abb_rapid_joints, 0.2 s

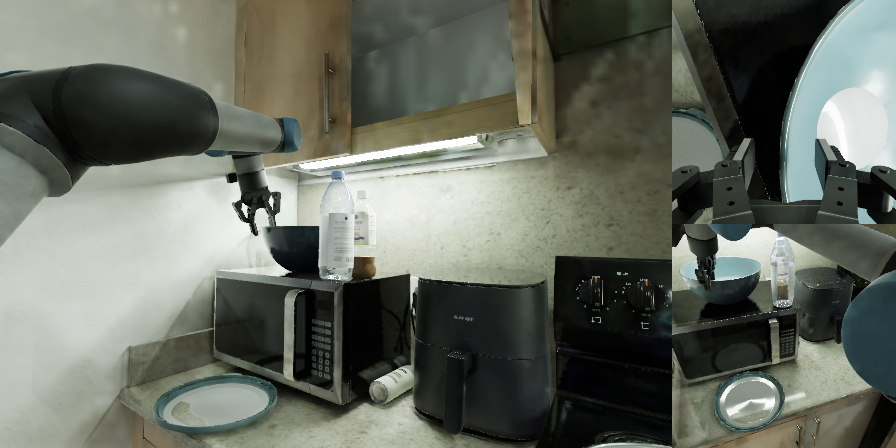R joints -166 -54 41 -97 -96 -46, 757 304 407, 36 -2 -93, 80 -50 32, 42. Camera -25 -314 368, 89 45 5, 45 -89 1
MoveAbsJ [-165.7,-54.4,41.5,-97.3,-96.2,-46.4], vmax, fine, tool0;
g_MoveTo 42.3;

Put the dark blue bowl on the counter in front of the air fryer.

MoveAbsJ [-166.0,-54.1,42.4,-98.4,-96.0,-46.6], vmax, fine, tool0;
g_MoveTo 42.5;
